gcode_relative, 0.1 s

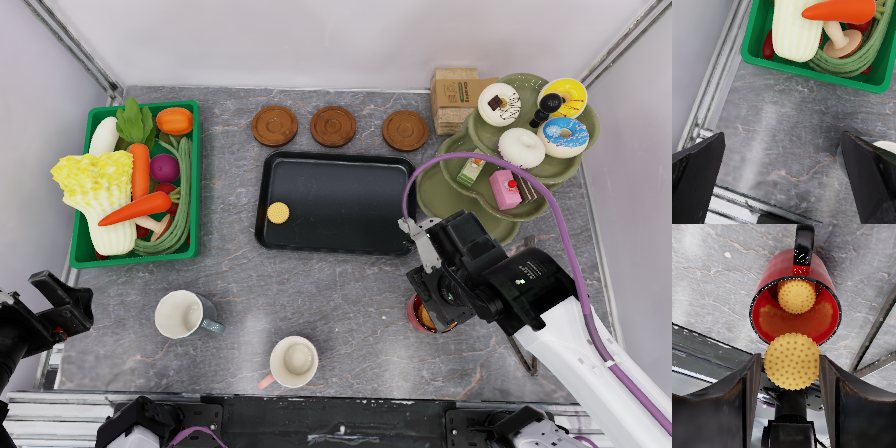R 212 -183 140, 13 9 -99, 53 -85 -1, 46. L 195 420 222, 73 28 -62, 35 -94 0, 92. Camera 150 2 766, 31 0 -95, 2 -100 0

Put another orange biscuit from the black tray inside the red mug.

T1 G91 G1 X0.1 Y-1.1 Z-11.1 A-0.1 B0.2 C0.0 S34.8
